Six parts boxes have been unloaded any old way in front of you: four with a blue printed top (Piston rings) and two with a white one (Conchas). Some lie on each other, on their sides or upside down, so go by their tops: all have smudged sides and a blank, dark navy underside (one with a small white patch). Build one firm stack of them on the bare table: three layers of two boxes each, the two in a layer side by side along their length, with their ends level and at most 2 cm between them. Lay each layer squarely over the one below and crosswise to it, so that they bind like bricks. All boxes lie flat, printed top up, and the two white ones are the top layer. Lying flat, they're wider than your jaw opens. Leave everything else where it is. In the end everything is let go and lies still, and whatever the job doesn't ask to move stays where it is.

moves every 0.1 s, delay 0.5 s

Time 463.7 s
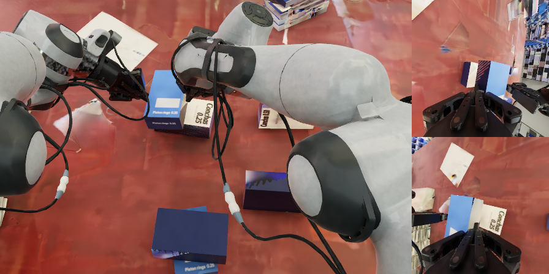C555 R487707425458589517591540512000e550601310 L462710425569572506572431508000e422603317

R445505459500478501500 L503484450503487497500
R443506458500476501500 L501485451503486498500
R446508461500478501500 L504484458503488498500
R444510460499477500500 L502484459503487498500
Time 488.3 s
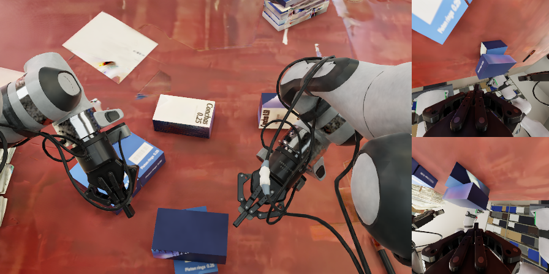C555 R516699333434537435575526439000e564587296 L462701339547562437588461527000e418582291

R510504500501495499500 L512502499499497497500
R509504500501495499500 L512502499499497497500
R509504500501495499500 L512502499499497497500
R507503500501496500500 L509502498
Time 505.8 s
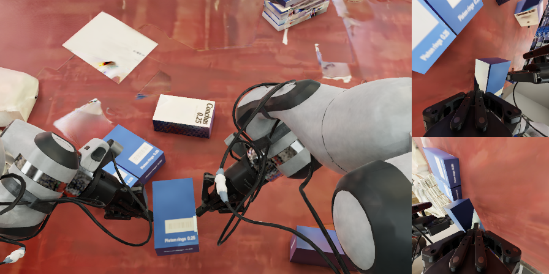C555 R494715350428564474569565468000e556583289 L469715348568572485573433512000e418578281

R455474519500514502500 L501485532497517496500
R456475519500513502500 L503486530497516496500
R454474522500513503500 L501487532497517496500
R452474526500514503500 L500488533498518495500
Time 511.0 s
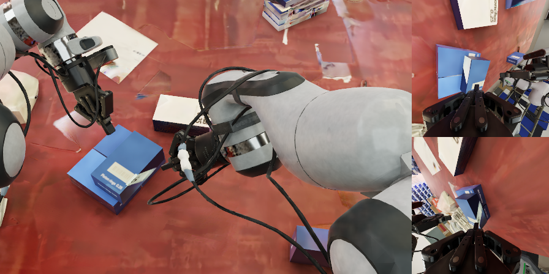C555 R479702371424564509542561433000e553580282 L446697391544571445574437477000e416605319

R541493475495494501500 L538497479498497502500
R542494473495494500500 L540498478498496502500
R547495471494493500500 L545498475497495502500
R538495475495494500500 L538498479498496500500
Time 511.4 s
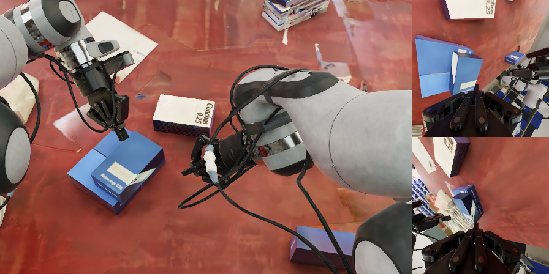C555 R492701365422563501546558432000e558578278 L456696384541570441578440483000e420602316

R540495475495494500500 L540498479497495500500
R542496473495493500500 L542498478496494500500
R547496471495493500500 L546498476496493500500
R538496476496494500500 L539499480497495499500
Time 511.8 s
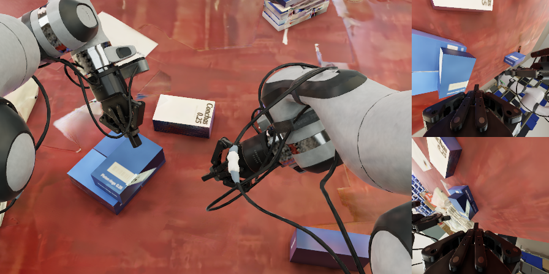C555 R503700361422562495548555432000e561578277 L464695379538570439582444487000e423600314

R539495476496494501500 L541499478497495500500
R541496475496493501500 L543498477496495500500
R546496474496491501500 L547498475496494501500
R538496480497493500500 L539499479497495500500
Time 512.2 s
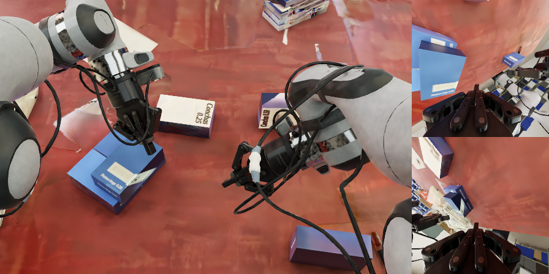C555 R514700357422561488551552432000e564577276 L473695374538568437584447493000e426598312

R540496481497493501500 L540499478497495500500
R542498480497492501500 L542499477496494499500
R547499478496490501500 L546499475495493500500
R539501483497492501500 L538499479496494499500
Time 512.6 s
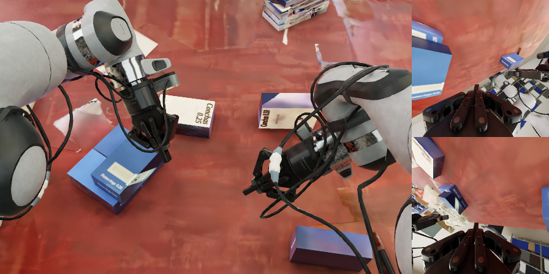C555 R525699352422560482553549431000e567577276 L482695369537567435586450498000e428598311

R541502484496492501500 L539500478496495500500
R543504482495491501500 L541500477495494500500
R548504480494490501500 L546501474495494500500
R540504484495492501500 L539501479496495499500
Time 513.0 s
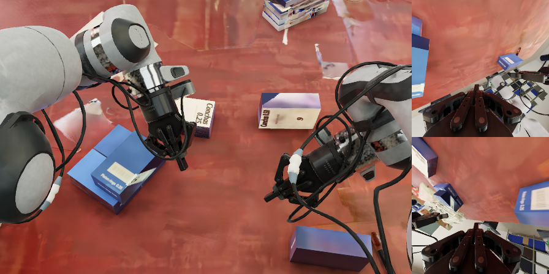C555 R536698347422559477556547432000e569577276 L491696364537565433588453503000e431598310

R542504484495492502500 L540503478496495499500
R544504482495491502500 L542503477495494500500
R550504480494490501500 L546504475494494500500
R541504484496492501500 L539504480495495499500
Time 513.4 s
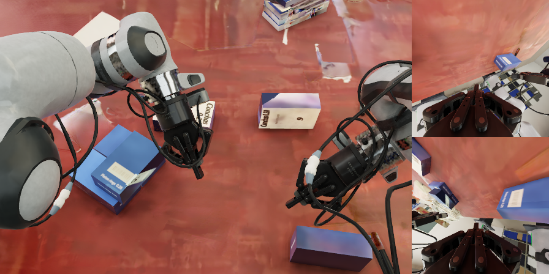C555 R546698343424558471559544433000e571578278 L500696359537562432589456509000e434598309

R542504483495492502500 L541506479494495499500
R545503481495491502500 L543507479494494499500
R550503478494490502500 L547507477493494500500
R542503483495492502500 L539506481495495499500
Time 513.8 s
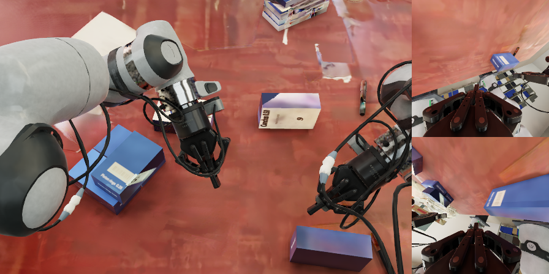C555 R557698340425556465562542434000e574580282 L509696353538560430590459514000e436598308

R543504483495492502500 L541506480494495500500
R545504481494491502500 L543506480494494500500
R547504480494490501500 L546506479493494500500
R542503483494492502500 L541506482494495499500
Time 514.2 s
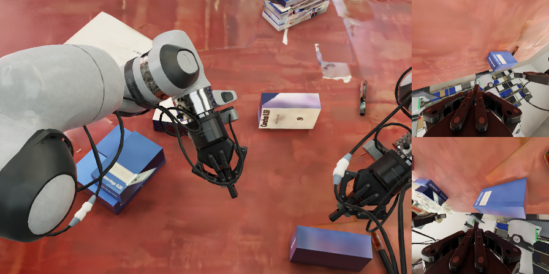C555 R568699336427554459566539435000e577582286 L519697348539557428591462519000e439599308

R537505484495493502500 L538508484495496499500
R533506485495493502500 L534509488496496498500
R530507485496493502500 L531509491496496498500
R526506486496494502500 L529509492496496498500
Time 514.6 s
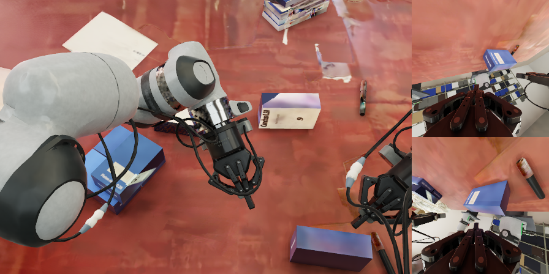C555 R579700332429552453569536437000e580585290 L527698342540554426591466524000e442600308

R523505487497494502500 L527508494497496498500
R521504488497495502500 L526506495497496498500
R520503488497495502500 L525505495498497498500
R520502488497495502500 L524505495498497498500
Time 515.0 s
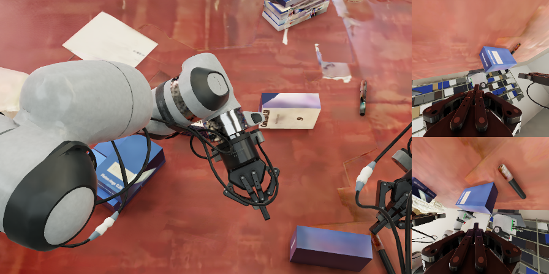C555 R587702330431551448571534439000e583588294 L534701337540552425591468527000e444602308

R520502488497495502500 L524505495498497498500
R519502488498495503500 L524505495498497498500
R516501489498496503500 L521504496498497497500
R513500490498496503500 L519503497499497497500
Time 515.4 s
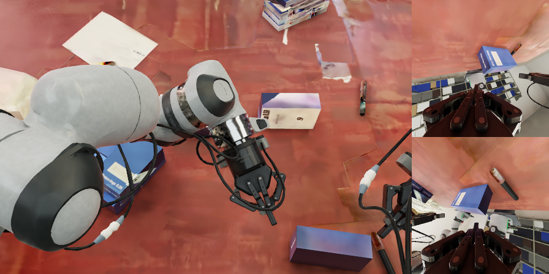C555 R591703329432550446572533439000e584590297 L537702336541550424591469529000e446604309

R511499490498497502500 L517502498499497497500
R511498490498496502500 L516501499499497497500
R510498490498496502500 L516501499499497497500
R510498490498497502500 L516501499499498497500
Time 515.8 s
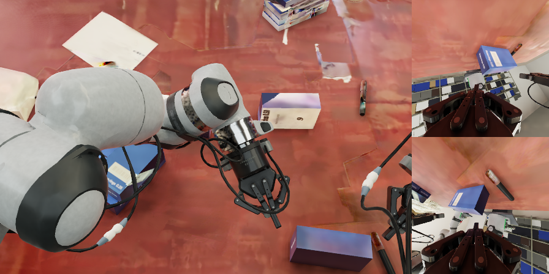C555 R593704329433550445573533440000e585591298 L539703335541549423591470530000e447605309

R508499493499498502500 L513502498
R506500495 L509502499
R503500498 L504502500
hold
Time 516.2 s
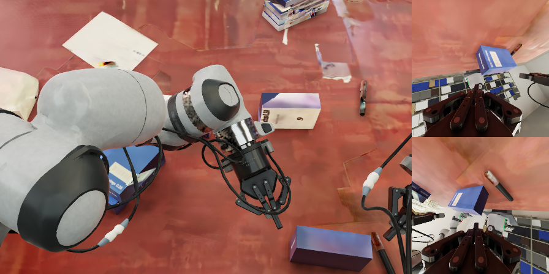C555 R594704328433549444573533440000e585592299 L540704335542549424590470530000e447605310

R498500501 L498500502
R497500501 L498499502
L498499500
L499499499
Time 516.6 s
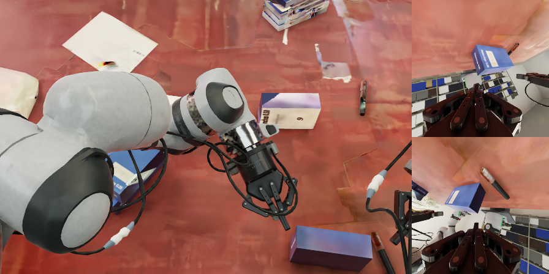C555 R597704326433547443574533441000e586593299 L544704334544547424589469532000e448606310

L499499498
L499499498
L499499498
L499499498
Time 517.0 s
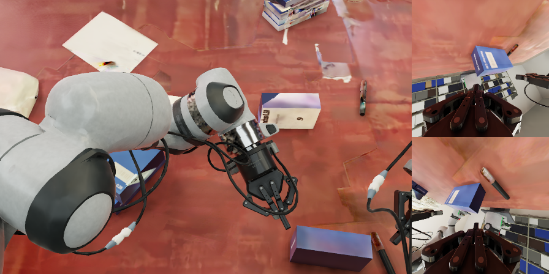C555 R596704326433547442574534442000e587593299 L544704335544548424589469532000e449607310

L499499498
L498499499
hold
hold
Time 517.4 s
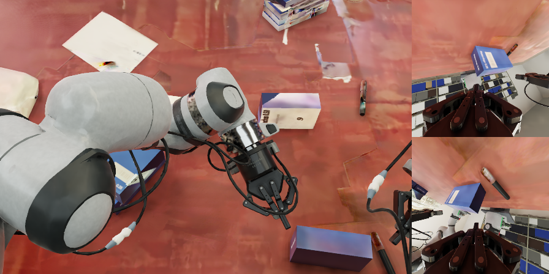C555 R596704326433547442574534442000e587593299 L544704335544548424589468532000e449607310

hold
R500513500 L499513500
R500526500 L499526500
R500539501 L499539501500499501500
R499548502 L500548502
R497553503 L502553504
R496555505 L503553506
R493546507 L508544507
R491537509 L512535507
R487523511502501502500 L518523506
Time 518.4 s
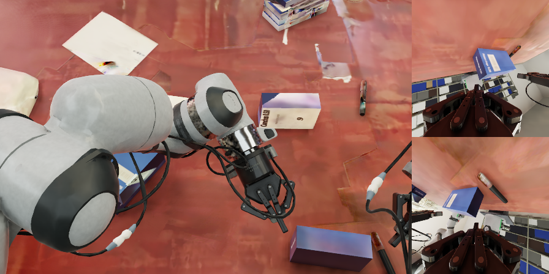C555 R597711326435549442575531442000e588596302 L542711334544547424589468532000e450610312

R484514513502501502500 L522514504
R478506514502503503500 L527506502502499499500
R473502514502504503500 L531501501501497499500
R469500513502505503500 L534498500500496499500
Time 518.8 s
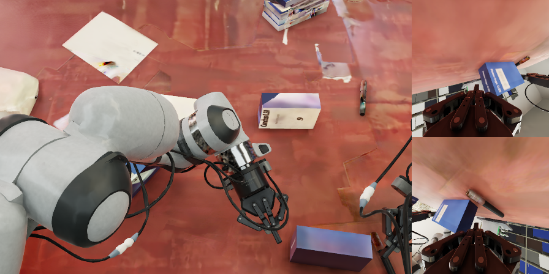C555 R596725325436548440576530442000e589602307 L542725334544547423589469533000e452617315

R466499511501506502500 L535496499500495499500
R469489509501505502500 L528488501500495500500
R468480509501505502500 L527478501500494500500
R455464516506502502500 L512462506504490498500
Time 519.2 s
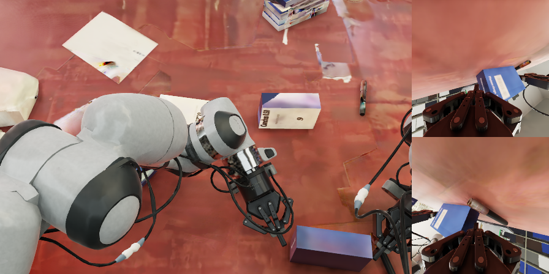C555 R592728327435547440575532443000e589604309 L547727334545547424589467532000e454621316

R440450522510498502500 L498447509508487496500
R440455518508498502500 L497452506507487496500
R431460518509497503500 L488456504509486496500
R428468515509496503500 L484464502510486495500
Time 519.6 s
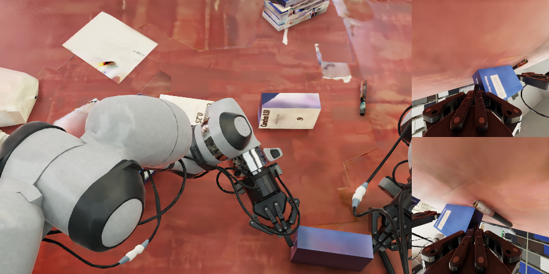C555 R591727328435547441575532443000e588602308 L549727334545547424589467532000e454619315

R426474515510496504500 L482471503511485495500
R423476517510495505500 L479472504512484494500
R421476518511495505500 L478472505513484494500
R433480511507497506500 L489476502510488496500
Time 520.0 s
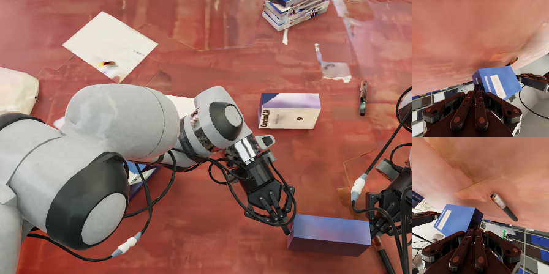C555 R586717335439554443579536449000e584596303 L544717339551551431586463536000e449609311

R434481509507498506500 L490476502510489496500
R433481510508497507500 L490475504511488496500
R428480514510496507500 L486474508512487495500
R424479515511495508500 L481472509513486495500
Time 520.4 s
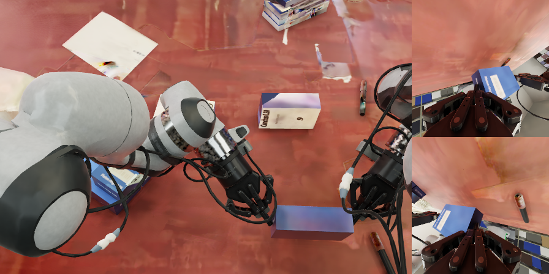C555 R575712341445562444583540461000e579590298 L533712342561556444579455542000e442597304

R420479516511493508500 L478470510514486495500
R420480515511493509500 L478469511514486495500
R421481513511492509500 L479469511514487495500
R422482513511492510500 L480469512514487495500
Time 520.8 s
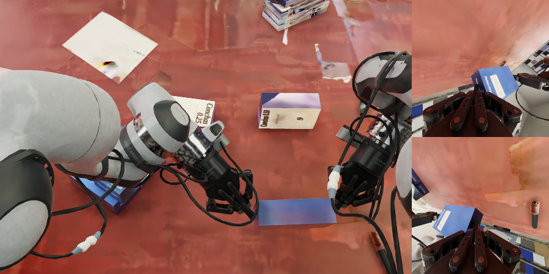C555 R566709347448567447586542470000e574587295 L524709344567560456574450544000e435588296

R422483513511492510500 L481469513515488496500
R423483513510492510500 L482469514515488496500
R422483513510491511500 L482468515515488496500
R421483514510491511500 L481467516515489496500
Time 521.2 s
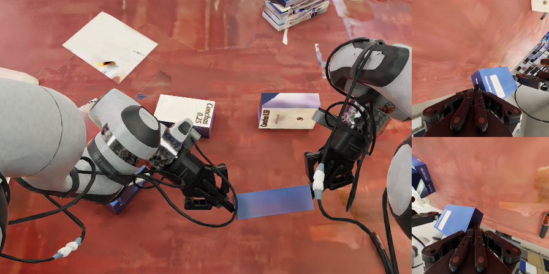C555 R554704354452573451587546483000e570584292 L512706347572563472568442546000e429582287

R422483513510490511500 L482467516515489496500
R421483513509490512500 L482466517515490496500
R421483512509490512500 L482466517515490496500
R421484511508490512500 L482466517515490496500
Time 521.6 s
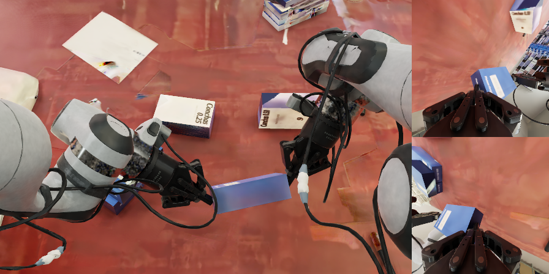C555 R542702361455578457587549497000e567583290 L501703351575565489562436545000e423577277

R421485510508489512500 L482465518515490497500
R420486510508489512500 L481465518516491497500
R420488509507489513500 L482465519516491497500
R419490510507488513500 L482465520516492497500
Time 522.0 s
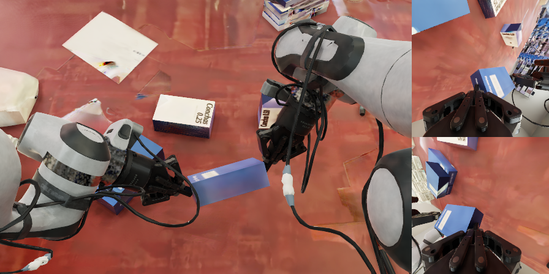C555 R531699368456581462585551509000e564583289 L491701354575566504558431543000e419575270

R419492510506488513500 L482465521516492498500
R420493510506488513500 L483465522516492498500
R419494510505488513500 L482465522516492498500
R418494509505487514500 L482464523517493498500
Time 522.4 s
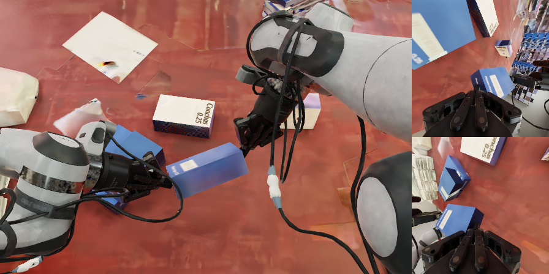C555 R517694376455584470581552525000e561583290 L479698359573565522555425538000e415574262

R419494508505488514500 L483464523517493498500
R418494507505487514500 L483464524517494499500
R418494507505487514500 L482464524517494499500
R419494505504487514500 L483464524517494499500
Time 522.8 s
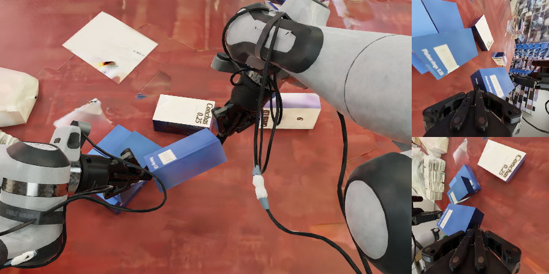C555 R506692382454585474576553537000e559584291 L469696362569563536553423534000e413573257

R418495505504487514500 L483465525517494500500
R417496505504487515500 L482465526517495500500
R418497504504487515500 L483466526517495501500
R417498504503487515500 L483466527517496501500
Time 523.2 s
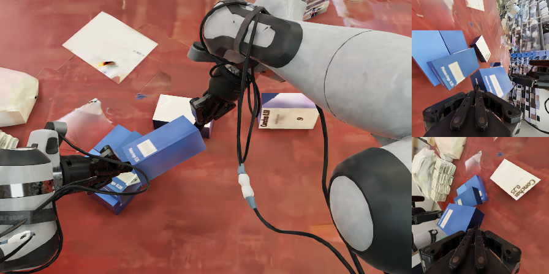C555 R493690389451585479569553550000e557587296 L458694367563560549553420529000e412573254

R417498503503486515500 L483467527518496502500
R418499502503486515500 L484468527517496502500
R418500503503486515500 L484469528518496502500
R417502503503486516500 L484471529518497502500
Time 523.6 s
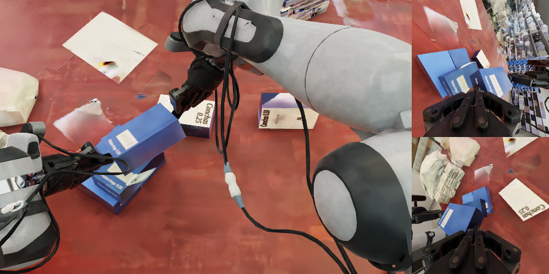C555 R481687396447583482560551562000e554591301 L447692372556556561555420523000e411573252

R418503502503486515500 L485473529517497502500
R418507502502486516500 L484479531517498503500
R418511501502486516500 L484486532516498503500
R420513500502486515500 L486490533515498504500
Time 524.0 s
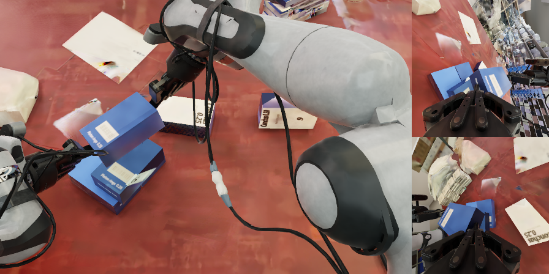C555 R466686404442580485548549573000e550598307 L434691376546551573559421518000e411573252

R426525497501487514500 L490502531513499503500
R433533494500488513500 L496512530512500503500
R440538491499489511500 L500517530510501502500
R448530486498491510500 L507512527508502501500
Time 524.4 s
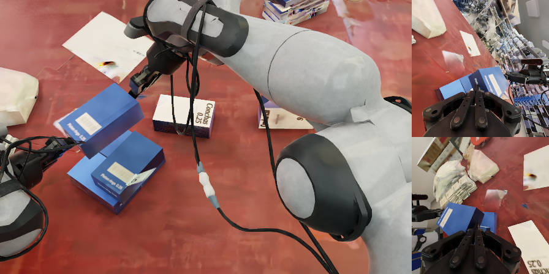C555 R455686410437576485538547580000e547606313 L425689380539544581562423512000e410573253

R457527480497493508500 L513510524506503500500
R464523476497494507500 L518506522505503499500
R468519473496494506500 L521503520505504499500
R469517471496494506500 L522501518505504499500
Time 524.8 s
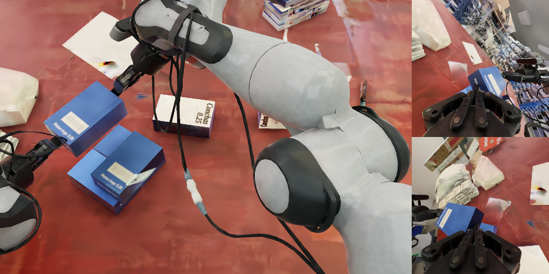C555 R442693416432571484527545585000e542619320 L416695383532538587566425508000e410574262

R470515470496494506500 L522499518505504499500
R470514469496494506500 L521497518505504498500
R470514469495495506500 L521496518504504498500
R471514468495495506500 L521496517504504498500
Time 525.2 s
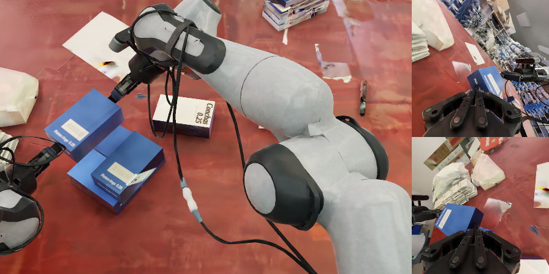C555 R440701418431570484525544586000e540627323 L414703384531537588567426508000e409575272

R471514468495495506500 L521496517504504499500
R471513467495495506500 L521495518504504499500
R471510468495495506500 L521492518505504499500
R471507468495495506500 L521489519505504498500
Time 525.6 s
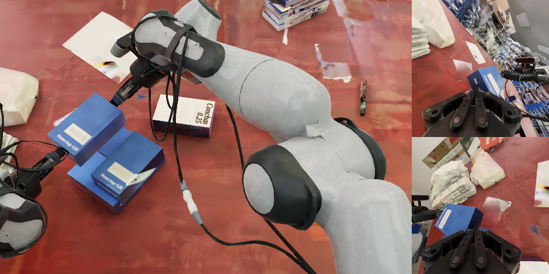C555 R440705418431570484524544587000e540628324 L415706384531537588567426508000e409576276

R471505468495495506500 L520487519505504498500
R471504468495495506500 L520486519504504498500
R471504468494495506500 L520485518504504498500
R471504468494494506500 L520485518504504498500
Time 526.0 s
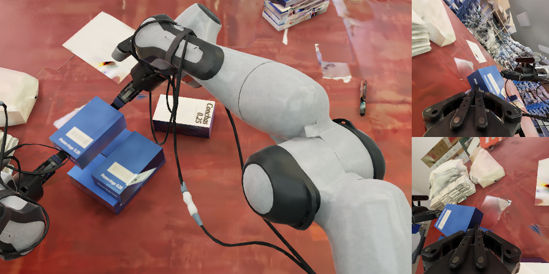C555 R440707417431570484525544587000e540629324 L415709384530537588567426508000e409577279

R471504467494494506500 L520485518504504498500
R471504467494494506500 L520485518504504498500
R475513463494495505500 L524494513504504498500
R479522459494495504500 L529502508503504497500
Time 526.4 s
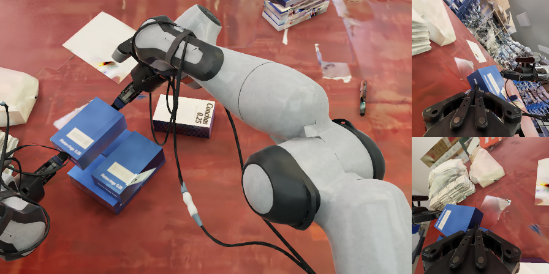C555 R441708418431570485525543587000e540629324 L415710384530537588567426508000e409577281

R483528455493495504500 L533509504503504497500
R486529452493494504500 L537512500503504497500
R485525454494494505500 L536509502504505497500
R484519456494495505500 L534505504504505497500
R481514459494495505500 L530500508504505497500
R479510461495495505500 L528497510504504498500
R477506462495495505500 L526493512504504498500
R477506462495495505500 L526493512504505498500
